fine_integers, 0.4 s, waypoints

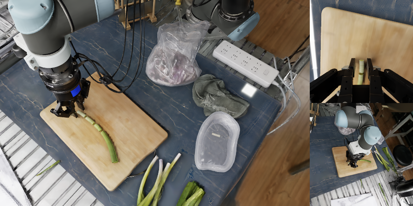R 620 -74 42, 0 0 -100, -100 -8 0, 26. Camera 793 317 754, -41 -27 -87, -60 80 4
61991,-7363,4164,-23067,21284,-5,2587

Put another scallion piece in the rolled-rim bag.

61719,-6420,3304,-23001,21365,2,974
